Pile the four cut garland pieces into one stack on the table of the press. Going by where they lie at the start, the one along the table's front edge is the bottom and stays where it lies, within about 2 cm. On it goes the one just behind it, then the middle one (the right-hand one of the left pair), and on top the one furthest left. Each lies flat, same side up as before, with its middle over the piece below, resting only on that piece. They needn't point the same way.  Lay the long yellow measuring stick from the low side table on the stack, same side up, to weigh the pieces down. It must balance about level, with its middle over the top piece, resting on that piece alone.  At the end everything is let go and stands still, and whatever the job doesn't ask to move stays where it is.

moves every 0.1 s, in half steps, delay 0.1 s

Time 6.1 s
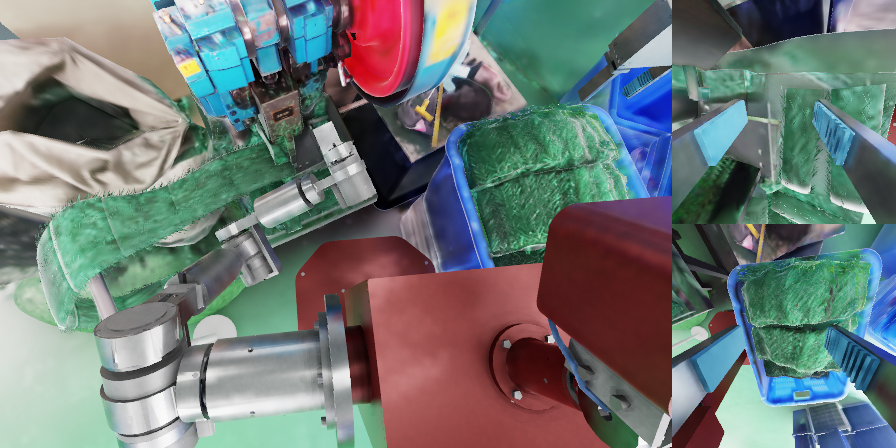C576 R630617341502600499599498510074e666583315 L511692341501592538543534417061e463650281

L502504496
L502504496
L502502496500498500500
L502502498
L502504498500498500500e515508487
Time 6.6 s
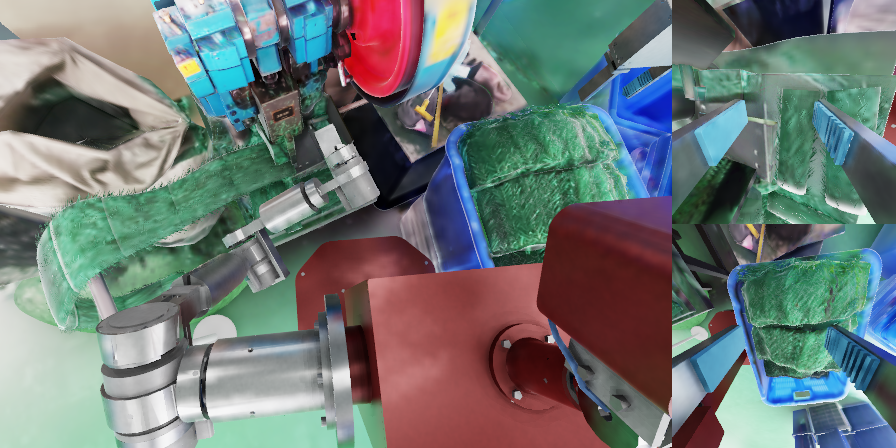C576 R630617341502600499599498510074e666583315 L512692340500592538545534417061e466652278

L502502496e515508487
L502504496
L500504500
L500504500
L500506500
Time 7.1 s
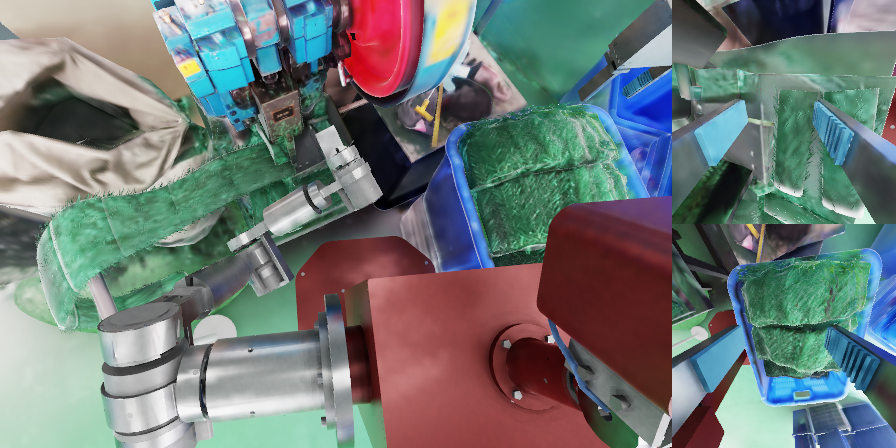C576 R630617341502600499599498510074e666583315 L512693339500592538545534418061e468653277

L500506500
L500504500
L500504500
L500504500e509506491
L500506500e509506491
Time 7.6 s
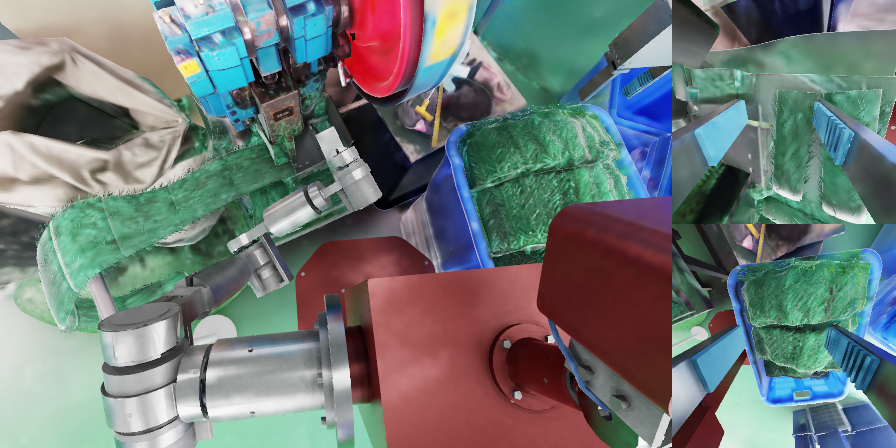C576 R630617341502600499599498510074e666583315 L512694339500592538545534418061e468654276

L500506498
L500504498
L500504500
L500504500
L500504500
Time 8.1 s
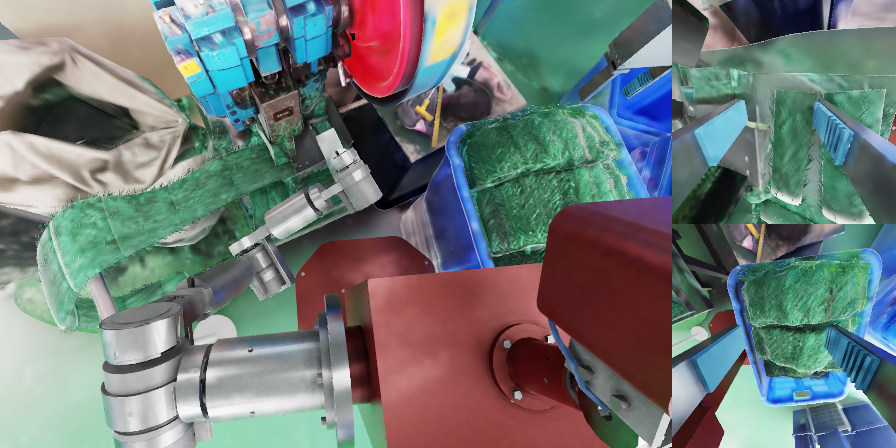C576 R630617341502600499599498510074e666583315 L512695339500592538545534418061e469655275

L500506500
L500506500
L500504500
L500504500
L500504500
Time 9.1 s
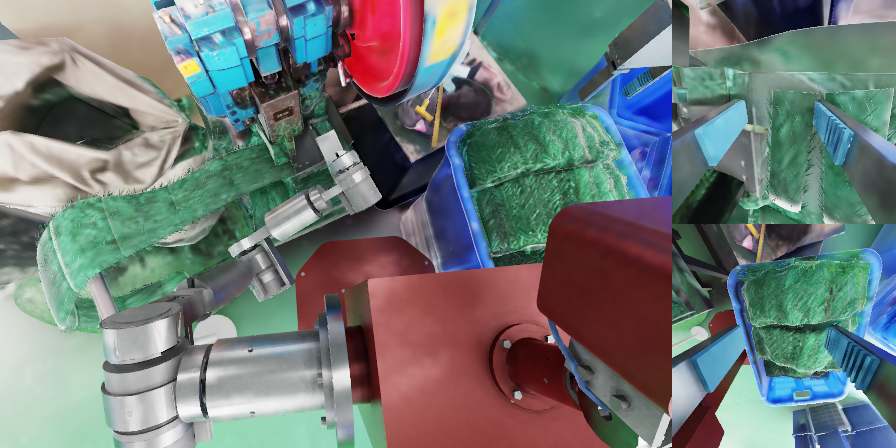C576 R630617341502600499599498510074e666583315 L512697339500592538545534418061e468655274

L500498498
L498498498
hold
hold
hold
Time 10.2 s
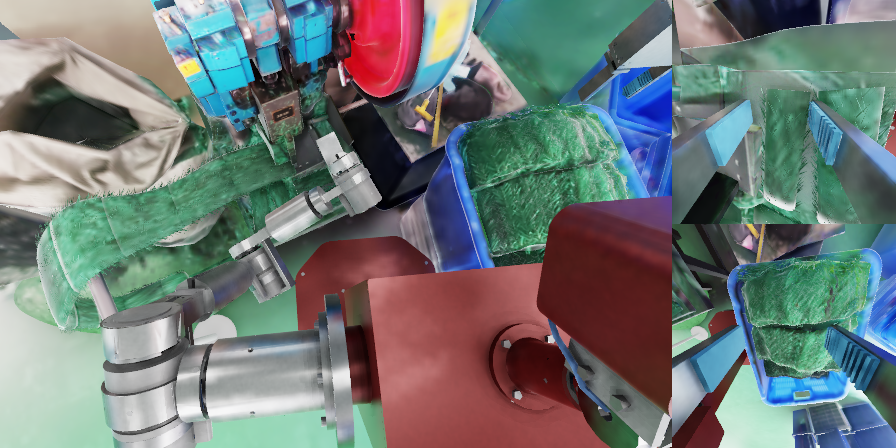C576 R630617341502600499599498510074e666583315 L513698338501593537546533417051e469655274

L505502494
L502504496492502495500
L502506496487504493500
L502506496485502492500
L502504498488502495500
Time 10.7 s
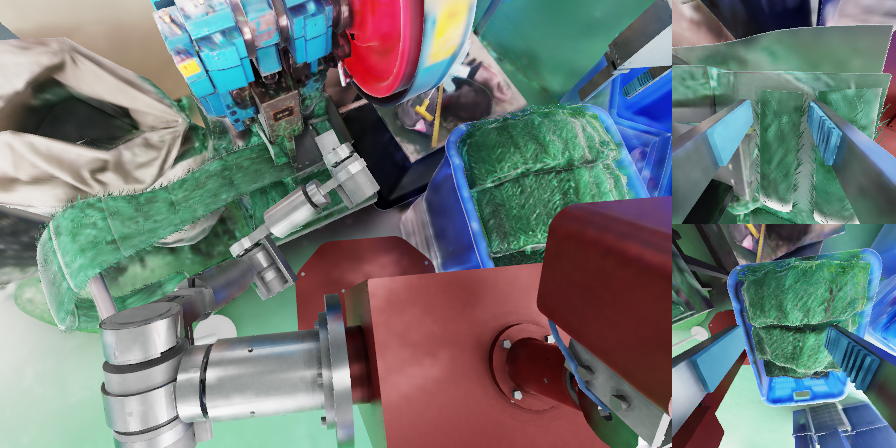C576 R630617341502600499599498510074e666583315 L514698337504595530545525415050e469654275

L502504498488502495500
L502504500487502493500
L502504500485502492500e481478528
L500504498488502495500e477480526
L498500502490502495500
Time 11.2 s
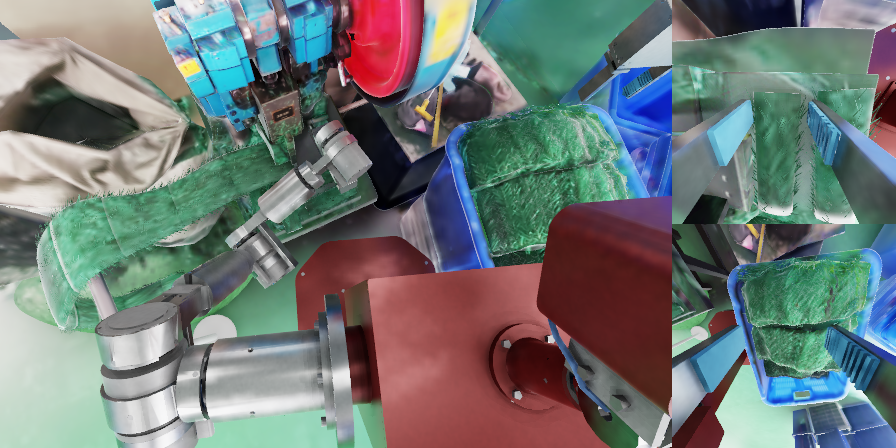C576 R630617341502600499599498510074e666583315 L514699337510598519544512411050e467651279

L500500502490502495500
L500500504492502495500
L499498506492502497500e481478524
L500498504490502497500e479474528
L498500502492502497500
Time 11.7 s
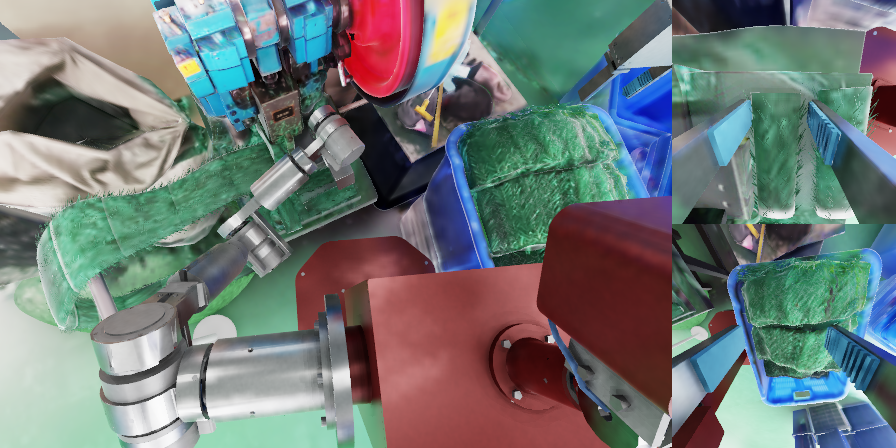C576 R630617341502600499599498510074e666583315 L514700337514599509543502410050e465647284

hold
hold
hold
hold
L500500502
L500498504
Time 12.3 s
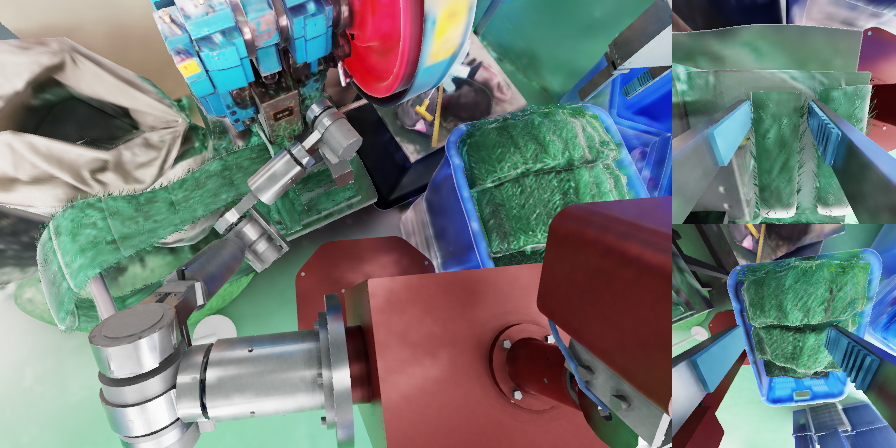C576 R630617341502600499599498510074e666583315 L514700337515599507543500410050e464645285

L499498506
L499500506
L500500504e483490510
L500500504e481488512
L498502504
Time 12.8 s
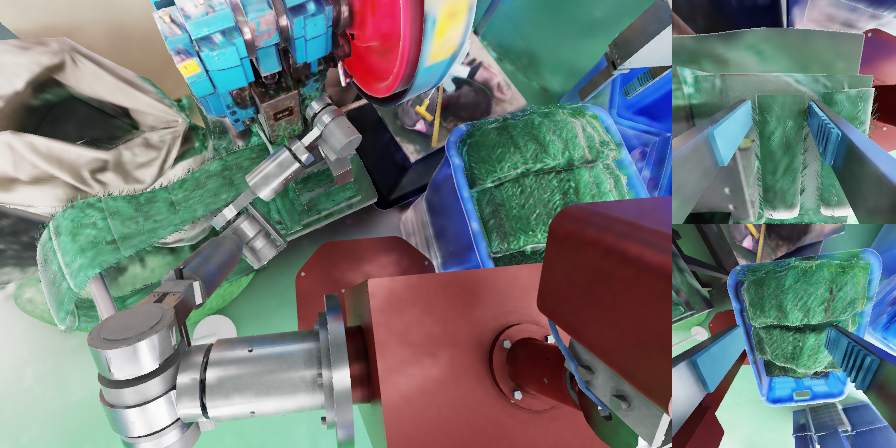C576 R630617341502600499599498510074e666583315 L514700338515599507543500410050e463644287

L500504500
L500504500
L500504500
L500504500
L500506500
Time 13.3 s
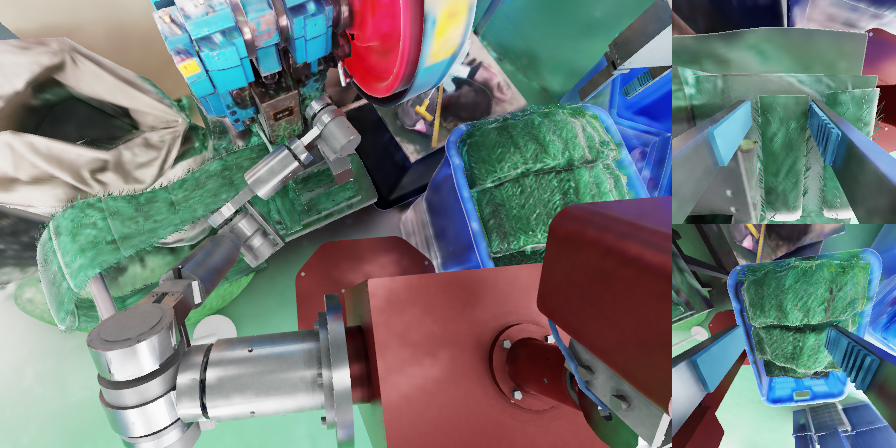C576 R630617341502600499599498510074e666583315 L514700339516599507542500409050e462643287

L500500500
L500500500
L500500500
L498498500
L498498498
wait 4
L500498500
hold
L500498500500498500479
L500498500500498500479
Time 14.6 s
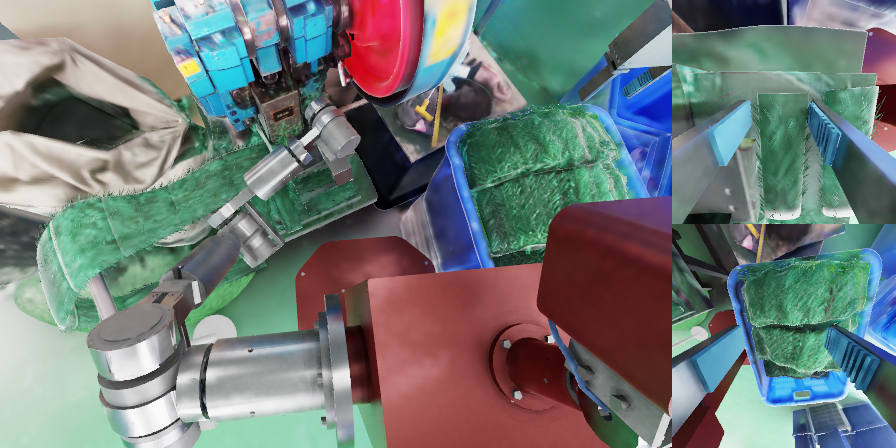C576 R630617341502600499599498510074e666583315 L514700338515599507543500410044e461643287

L500500500502500500492
L500500500500500500492
L500500500500500500492
L500488500
L500476500
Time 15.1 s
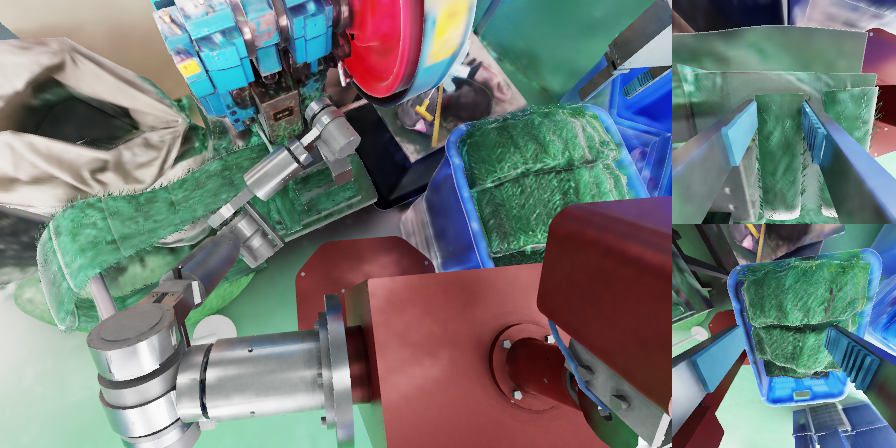C576 R630617341502600499599498510074e666583315 L514700338515599507543500410038e461643287

L502468496
L505462490
L505478492
L502494498e493492505
Le491494505
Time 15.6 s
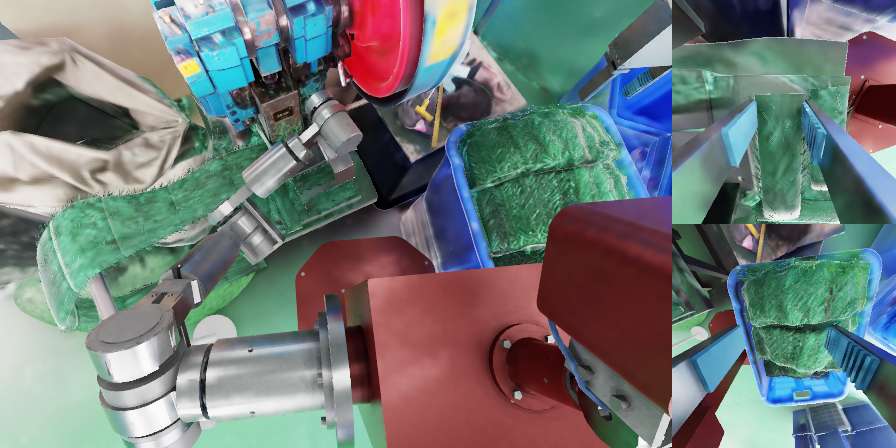C576 R630617341502600499599498510074e666583315 L514693337515599508543500410038e462642288

hold
hold
hold
L507504487500496500490e505508494
L527508454500490500490e514526479
L539508432500484500490e523538468
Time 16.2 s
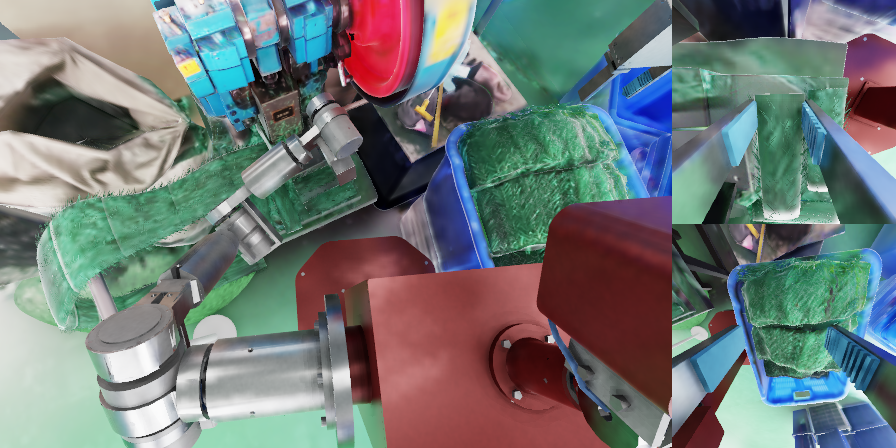C576 R630617341502600499599498510074e666583315 L515694335515599508546501411038e461642288

L532506441500488500490e521530472
L513502475e509512489
L503500494
hold
hold
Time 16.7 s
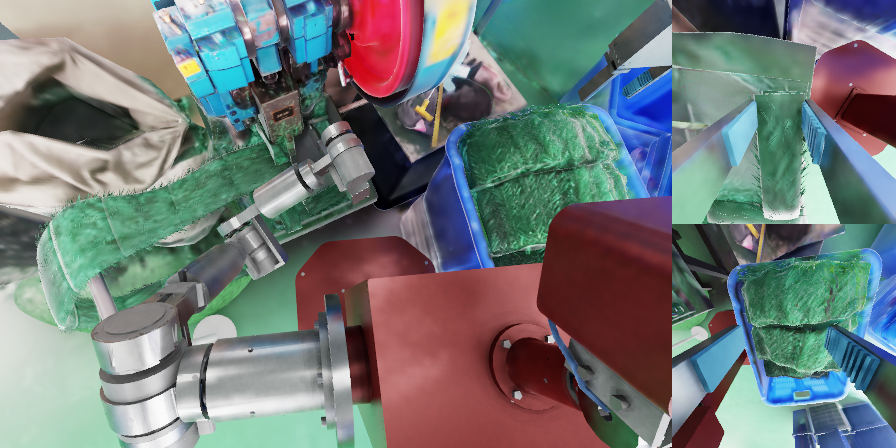C576 R630617341502600499599498510074e666583315 L521695325514599509551500414038e465647283

hold
L502508500
L500516500
L500512500
L500508500
L500508500
L500508500
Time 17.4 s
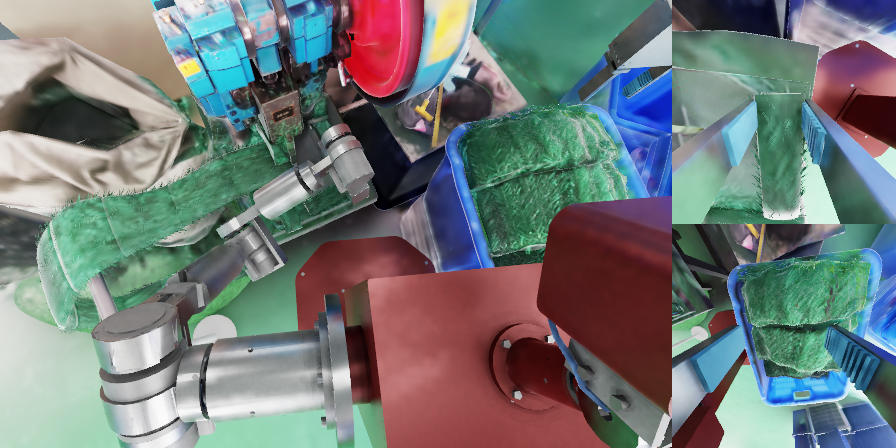C576 R630617341502600499599498510074e666583315 L521697326515598509552501414038e464648283

L500504500
L500502500500500500515
L500500500500500500515e507506495
L500500500500500500507e507504495
hold
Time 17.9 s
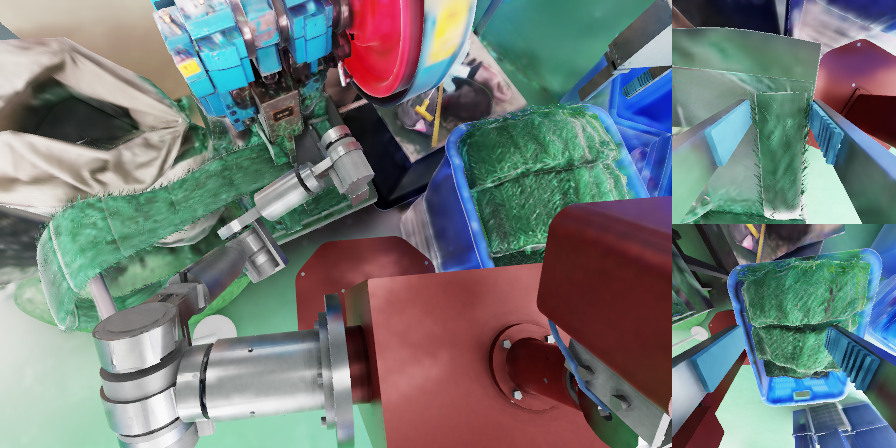C576 R630617341502600499599498510074e666583315 L521698326514598509551501414052e465649282

hold
hold
L500474500
L500448500
L502464502
L500490502
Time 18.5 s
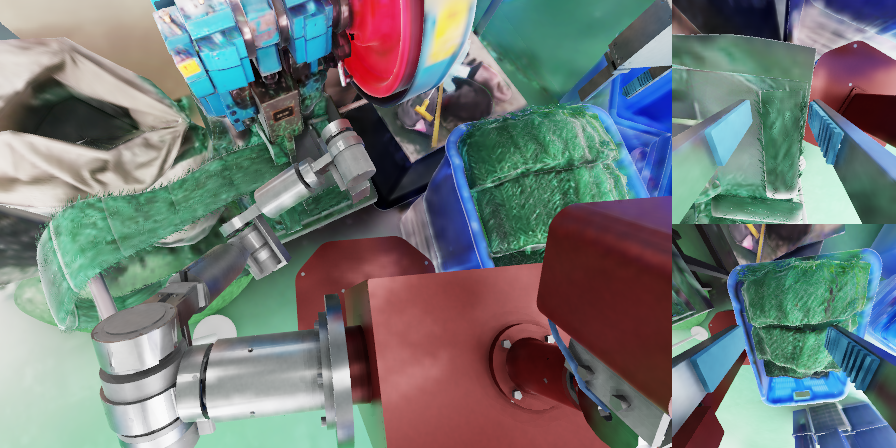C576 R630617341502600499599498510074e666583315 L520692326514599509551501414052e466647283

hold
hold
L498500498498496500500e500502498
L490500497498488500500e498504496
L481500494496478500500e497508492
L471500491492468499500e495512489
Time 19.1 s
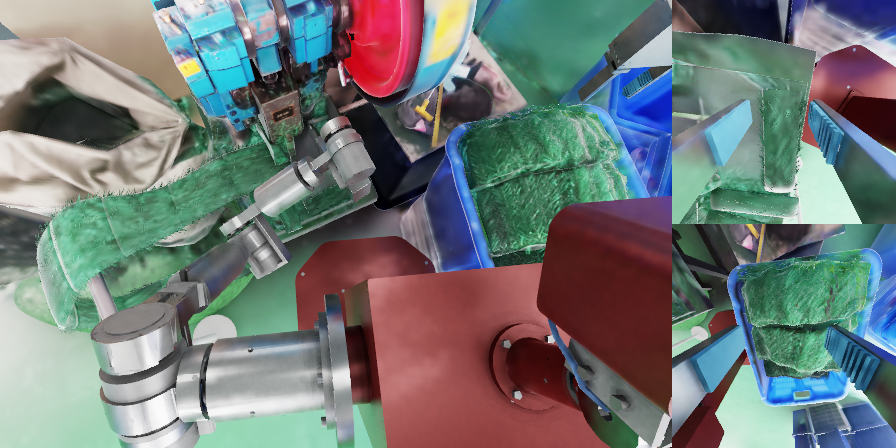C576 R630617341502600499599498510074e666583315 L519691325514599509557499418052e466647283

L463500488492460499500e495514487
L455500485490452501500e494516483
L450500481488448501500e494516483
L446500478490444503500e492518481
L440502476490438503500e492518479
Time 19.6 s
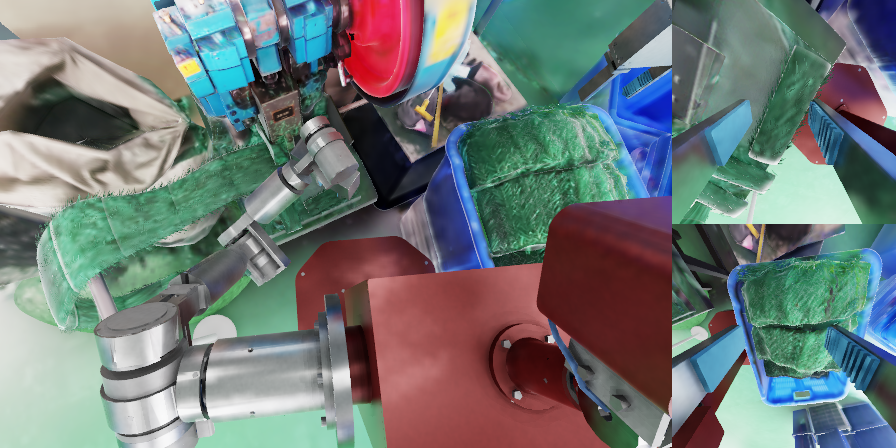C576 R630617341502600499599498510074e666583315 L508691321511599506586494449052e464651279

L438500474488436503500e492518477
L439502470487438505500e494518477
L441502468489440505500e494516477
L443502468489442505500e492516477
L447502468489448505500e494514481
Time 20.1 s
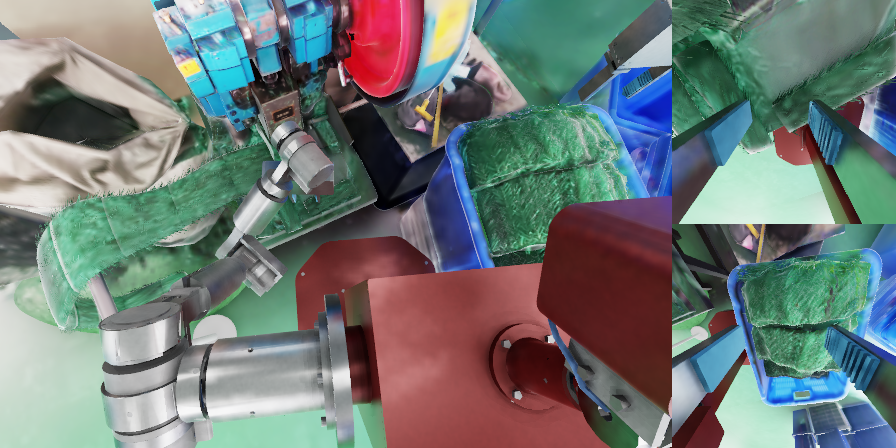C576 R630617341502600499599498510074e666583315 L492691314505600500600495506052e462656274

L455502471491454505500e494512481
L462502474493462505500e496510483
L474502481496472504500e497508488
L485502488498484502500e497504492
L494500495500494500500e498502498
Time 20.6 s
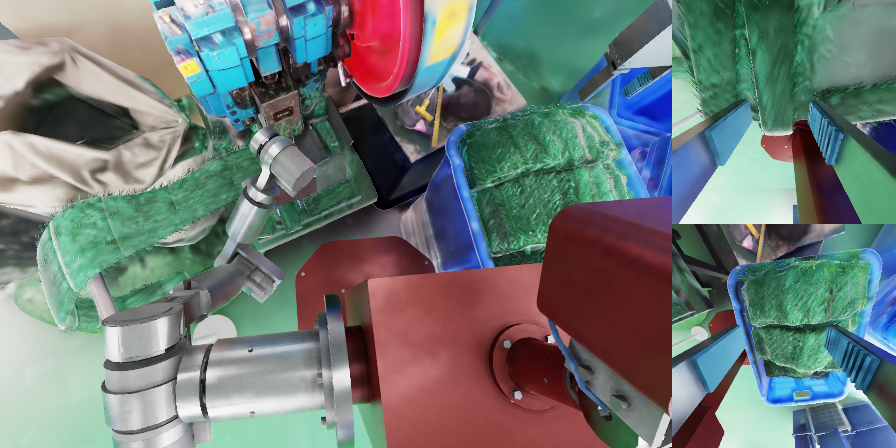C576 R630617341502600499599498510074e666583315 L483692308502600496592500539052e461658270

hold
hold
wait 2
L498512500
L498524500
L500528498500502500500
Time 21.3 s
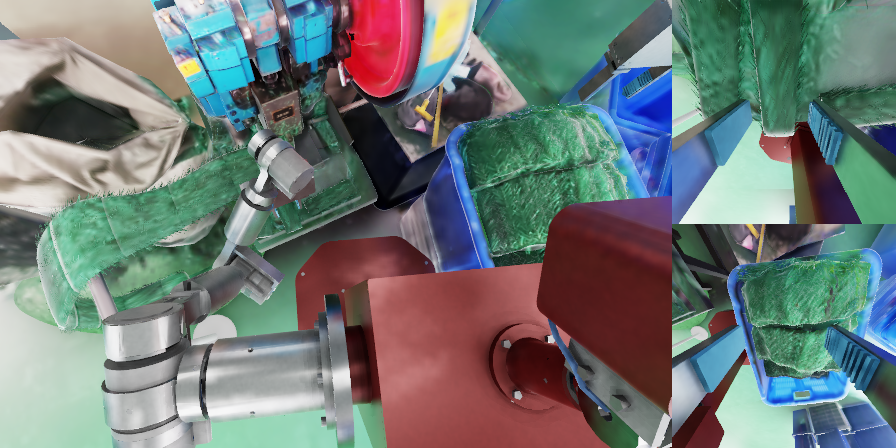C576 R630617341502600499599498510074e666583315 L482693308503600496591499541052e460659269

L500524498e474502495
L500522500e474500497
L498522500
L498516500
L500510500
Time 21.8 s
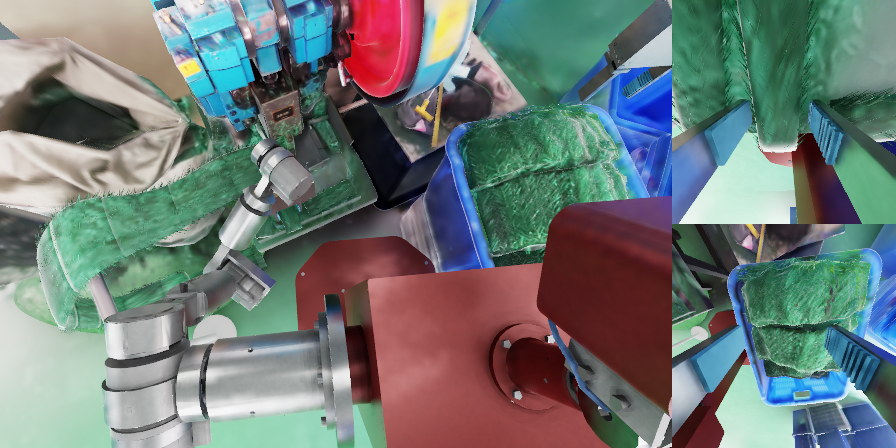C576 R630617341502600499599498510074e666583315 L482699307503600496591499541052e455660266

L500506500500500500477
L500502500500500500477
L500500500500500500492
L500500500500500500492
L500500500500500500492
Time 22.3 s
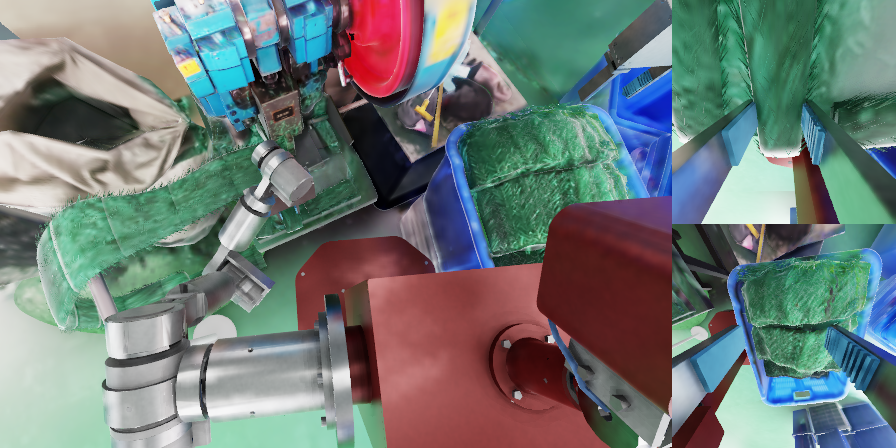C576 R630617341502600499599498510074e666583315 L482700307503600496591499541038e455661265

L505500490
L508500483
L508500481
L505500488e492500501
L500488496e491494511
L498476500
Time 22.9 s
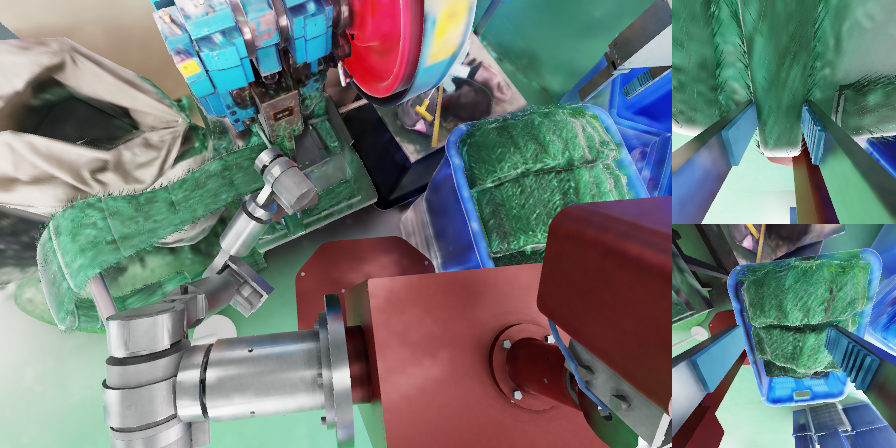C576 R630617341502600499599498510074e666583315 L483700304502600496591500541038e455662264

L505460494
L510448485
L505468490
L502492498e493494509
Le489496507
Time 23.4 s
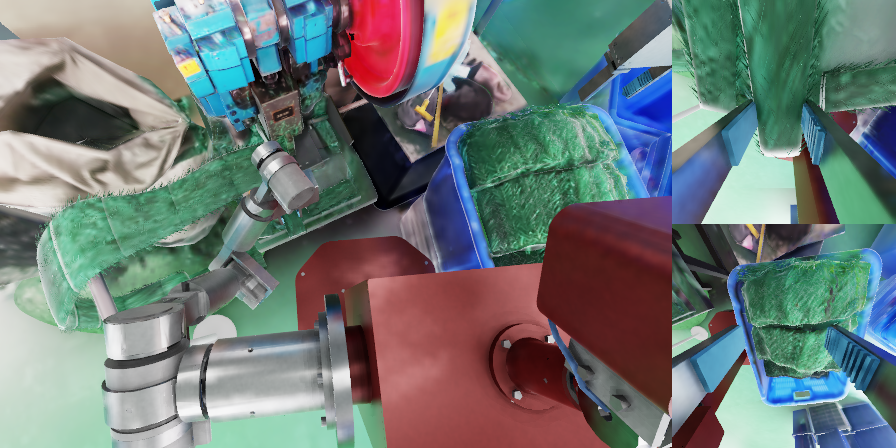C576 R630617341502600499599498510074e666583315 L484692302502600496591500541038e458660268

hold
hold
hold
L502498502500504500490e500498504
L508498505500512500490e501494508
L515500510500524500490e503492512
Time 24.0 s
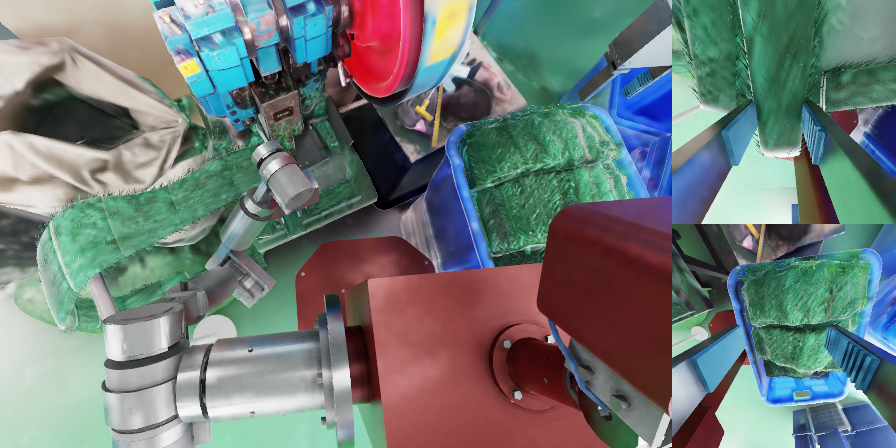C576 R630617341502600499599498510074e666583315 L484692302502600496592500538038e457659269

L522500516500536500490e502488518
L528498519502544498490e504486522
L532498521502550498490e504484524
L534500522502556500490e505480527
L536500522502560500490e505478529
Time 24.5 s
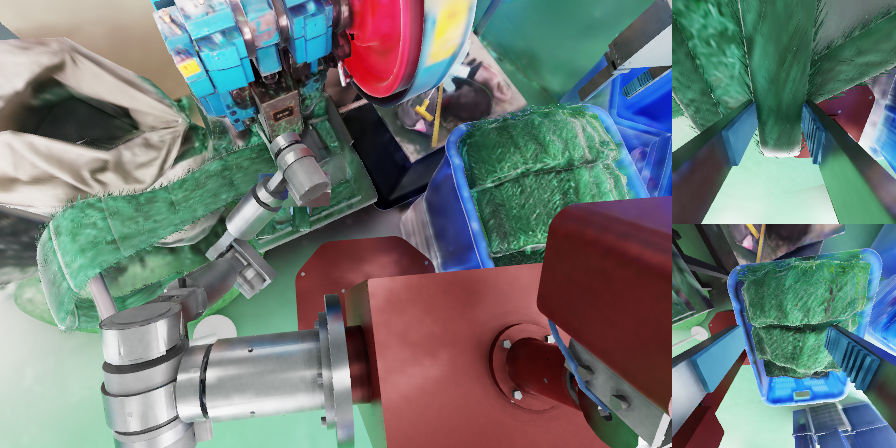C576 R630617341502600499599498510074e666583315 L491692307501600496600499499038e458655274

L536500522502560500490e505476529
L534500522502562500490e505474529
L530500519500560500490e505474529
L528500519500558502490e507474529
L524502519500554502490e508474525
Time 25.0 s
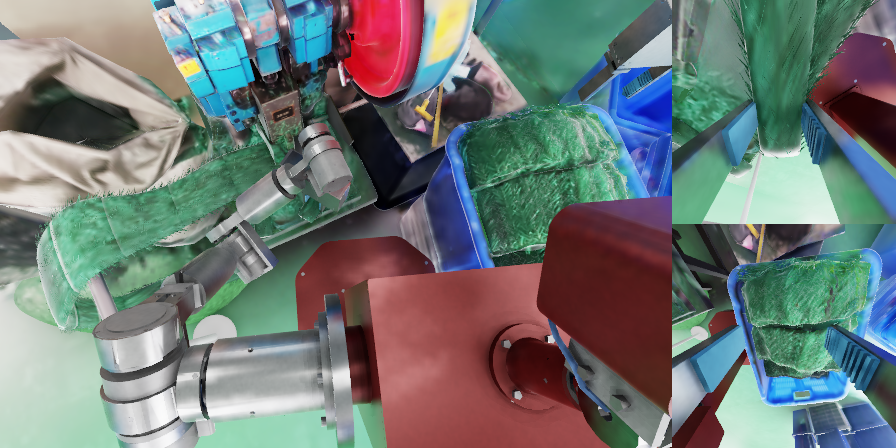C576 R630617341502600499599498510074e666583315 L500692312498600497583500444038e459649282

L521502514500548502490e506478521
L517502512500540502490e504480519
L513502509500532502490e503482514
L509502509500524502490e503486512
L506500505498514500490e501492506
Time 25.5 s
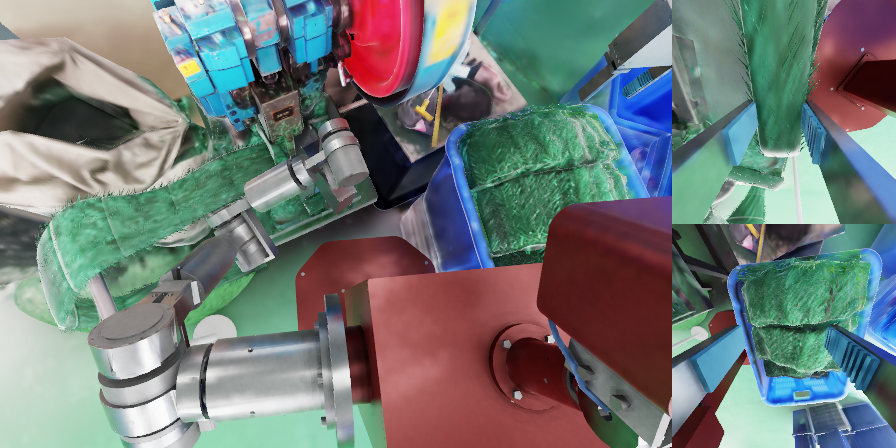C576 R630617341502600499599498510074e666583315 L505692316495600498555501417038e461644287

Le500498502
hold
hold
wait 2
L500508500
L500516500
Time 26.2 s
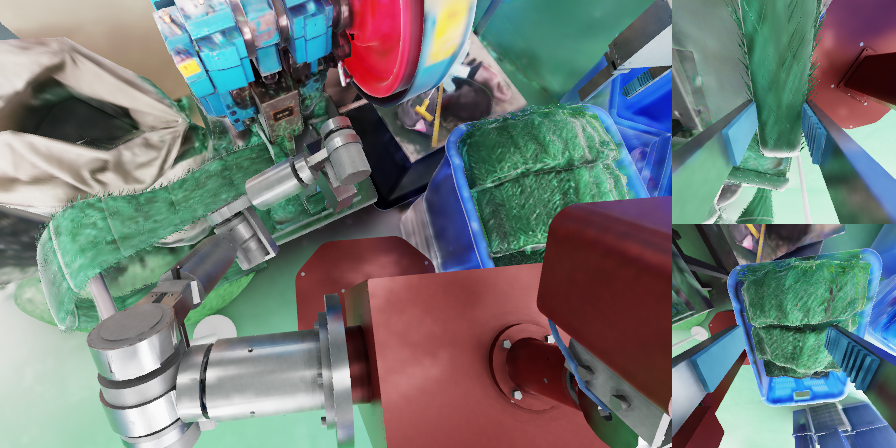C576 R630617341502600499599498510074e666583315 L505693316495600497551500414038e461643287

L500512500
L498510500e512516485
L500510500e516518484
L502506500
L500502500
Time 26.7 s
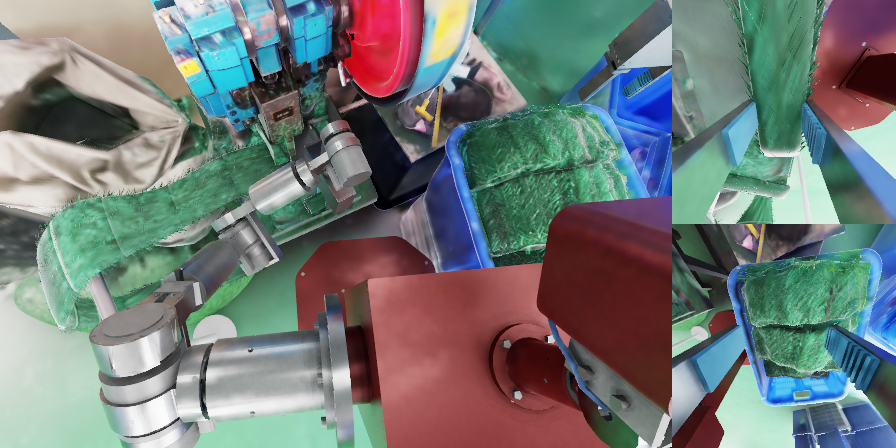C576 R630617341502600499599498510074e666583315 L505695316495600497551500414038e462646285

L500502500500500500516
L500502500500500500516
L500500500500500500506
hold
hold
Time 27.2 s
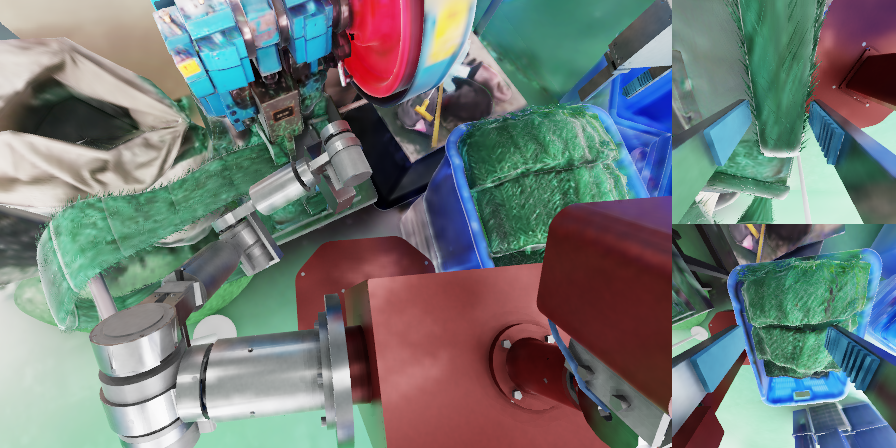C576 R630617341502600499599498510074e666583315 L505696316495600497551500414053e463646285

hold
L500474500
L500448500
L502464502
L500490500e508502497
Le507506495
hold
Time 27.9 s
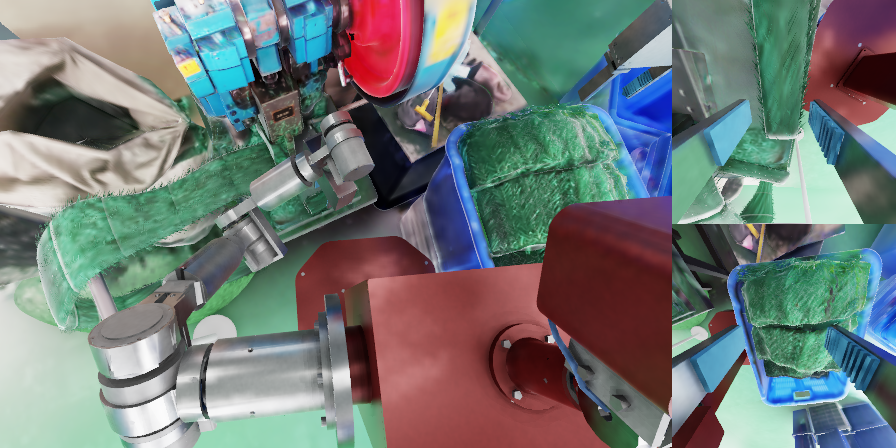C576 R630617341502600499599498510074e666583315 L505689316495600497551500414053e464644286

hold
hold
L494500495502492500500e501508494
L480500484502474500500e496524479
L459500468500454498500e494540461
L440500456500438498500e491548449
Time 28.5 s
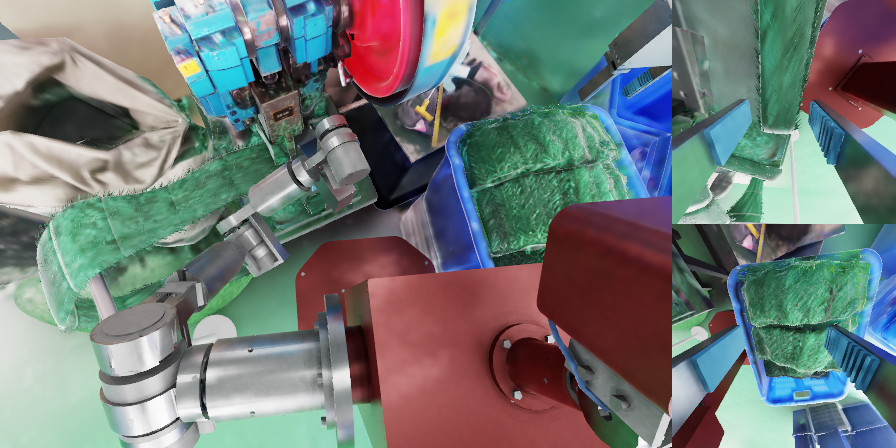C576 R630617341502600499599498510074e666583315 L502689314496600498563501422053e464647283

L433502449498434500500e492546445
L439504452498442502500e493538451
L459504466498462502500e495524467
L483502486498486502500e499510488
L496500498
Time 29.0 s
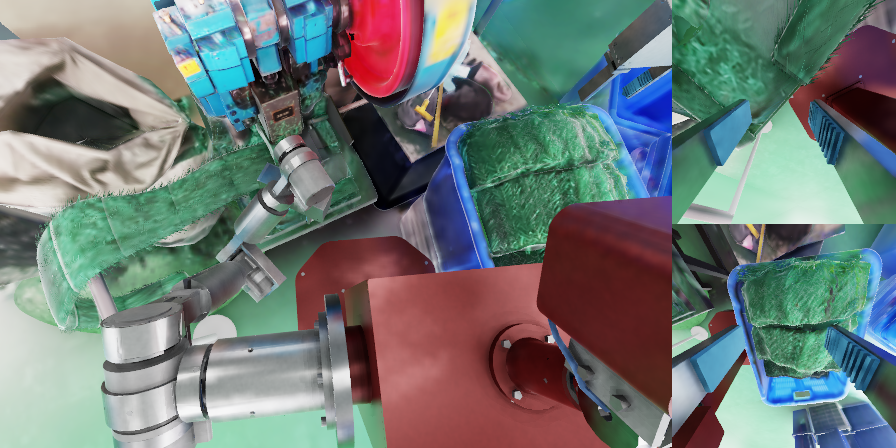C576 R630617341502600499599498510074e666583315 L489689303498600495591500459053e462657272

hold
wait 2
L486504501500490498500e490504495
L454510501498464498500e467508487
L418514500498436500500e446510480
L400510500500424500500e436510473
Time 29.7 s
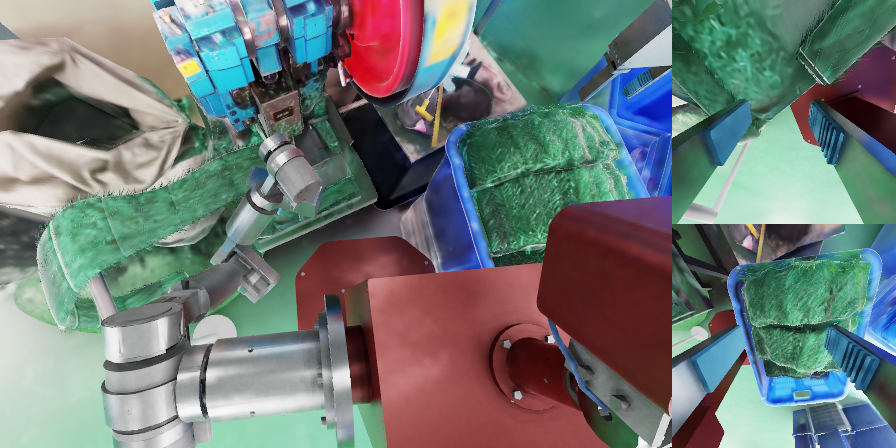C576 R630617341502600499599498510074e666583315 L482691304499600495598500478053e458658270

L404506498500432502500e440506476
L436502499500456502500e461502484
L474500499502482500500e485502492
L496500500
hold
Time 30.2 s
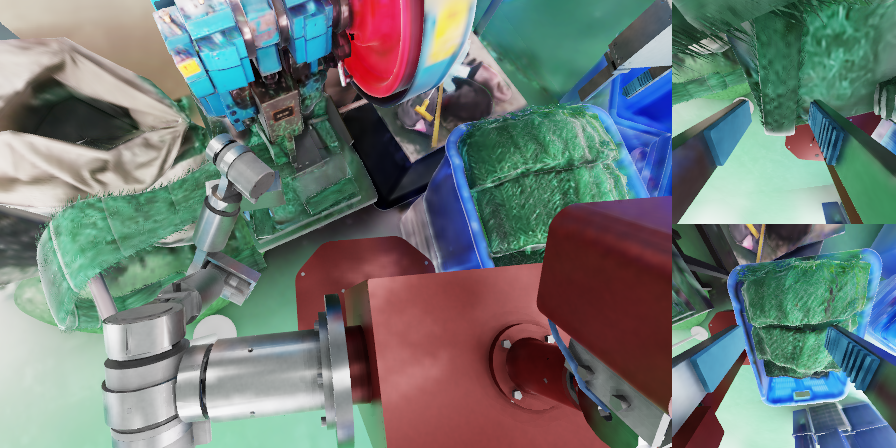C576 R630617341502600499599498510074e666583315 L465692304501600495598500520053e447660266

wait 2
L500514500
L500524500
L498528498
L498524498
L500522500e479500492
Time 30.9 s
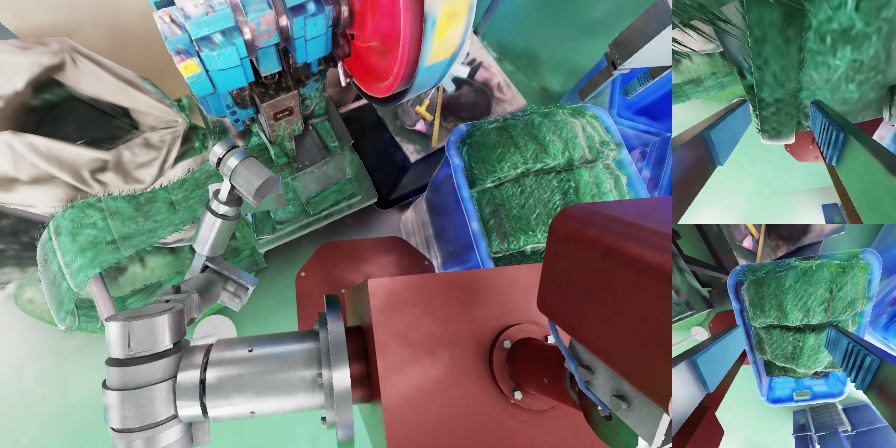C576 R630617341502600499599498510074e666583315 L465696304501600496598500520053e446661263

L500522500e479498492
L498516500
L500512500
L500506500500500500477
L500502498498500500477
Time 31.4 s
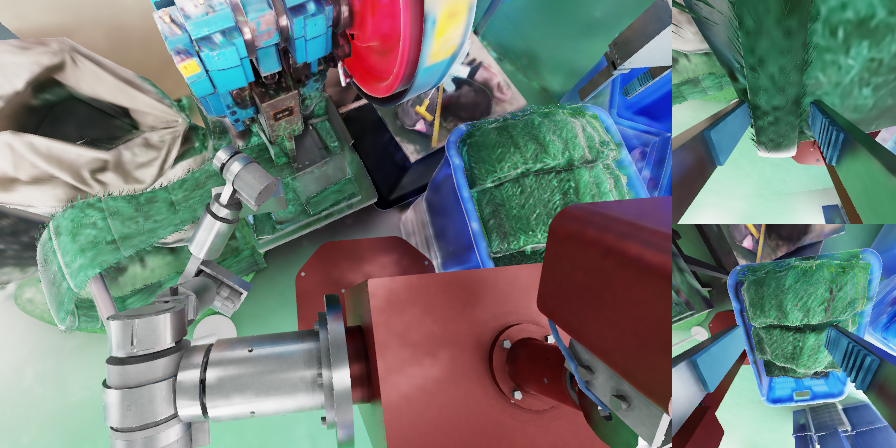C576 R630617341502600499599498510074e666583315 L465700304501600496598500520046e443661261

L500500498498500500491
L500500500500502500492
L500500500500502500492
hold
L512500497
L523500494
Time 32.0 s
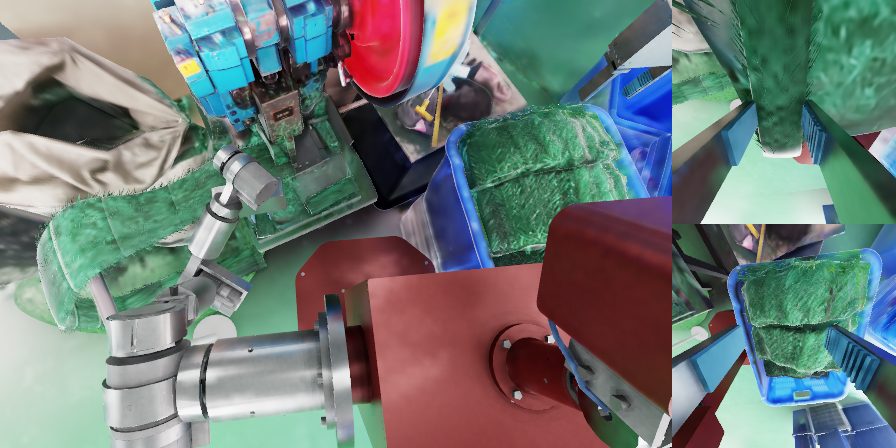C576 R630617341502600499599498510074e666583315 L466700304501600495598500520038e443661261

L527500493
L529500491
L529500491
L529502493e506500505
L529500493e504498504
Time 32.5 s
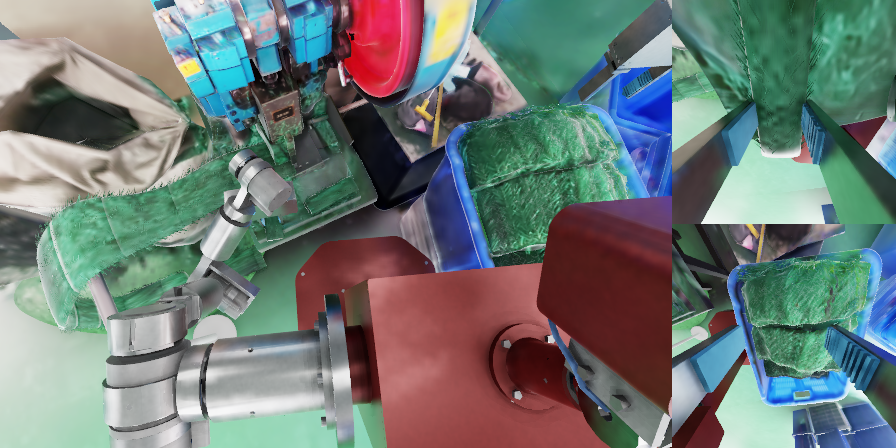C576 R630617341502600499599498510074e666583315 L472700302501600495598500520038e447662261

L527500493
L515500495
L504488498
L500476500
L505450494
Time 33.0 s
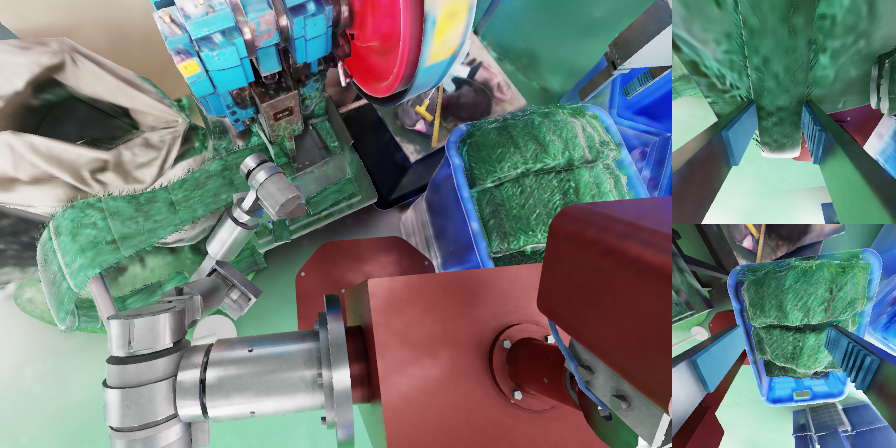C576 R630617341502600499599498510074e666583315 L477699300501600494598500519038e449662263

L509428487
L507454493e505484529
L502488498e487492513
hold
hold
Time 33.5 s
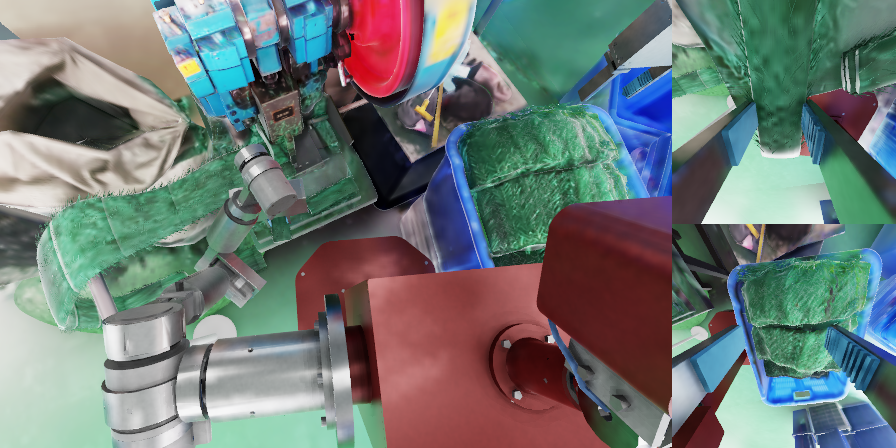C576 R630617341502600499599498510074e666583315 L478689299501600495598500520038e452659268

hold
L504500504500502500490e502498502
L513500509500514500490e503494508
L524500517502528498490e506490517
L536500524502540498490e510486523
L545500529500550498490e515480532
